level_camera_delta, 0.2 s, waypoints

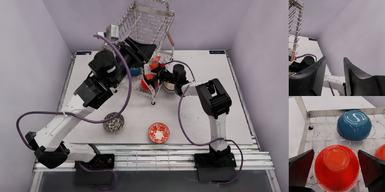R 8 840 640, -90 9 43, 43 0 90, 84. L 3 448 467, 52 -10 85, 56 -71 -43, 35. Camera 969, -2 86 51, 100 3 0

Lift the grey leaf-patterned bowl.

R511484492492501497501 L500500500500500500501
